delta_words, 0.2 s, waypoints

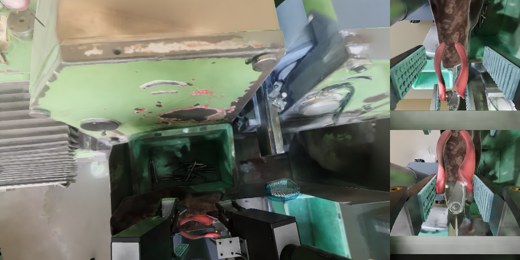R 66 462 -117, -31 95 -5, -13 1 99, 41. L -5 466 -119, 30 95 3, -8 0 100, 66. Camera 1037, 5 98 19, 100 -5 0

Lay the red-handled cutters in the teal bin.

R right 37 down 5 near 13 tipnear 1 ccw 2 close 41 L left 20 up 11 away 17 tipleft 1 close 6
